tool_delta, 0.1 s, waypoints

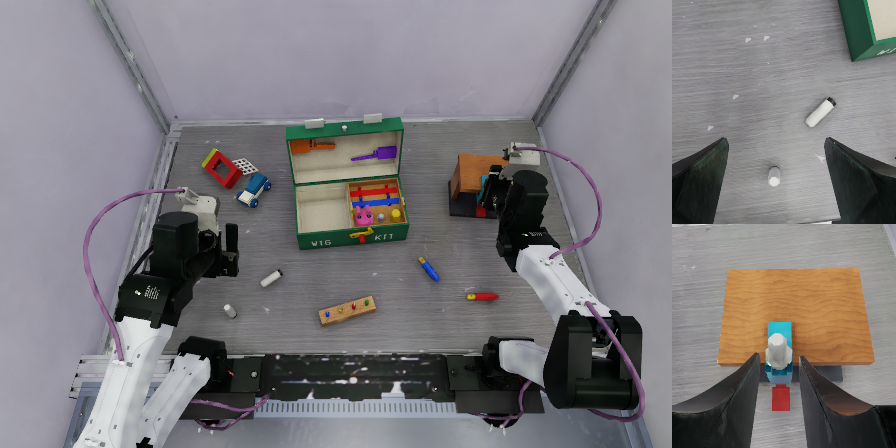R 343 769 546, 10 31 95, 99 0 -10, 29. L -259 744 365, 6 65 76, 100 1 -9, 71. Camera 955, -2 87 50, 100 2 0

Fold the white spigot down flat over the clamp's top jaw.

R516498501501505500499 L500500500500499500499
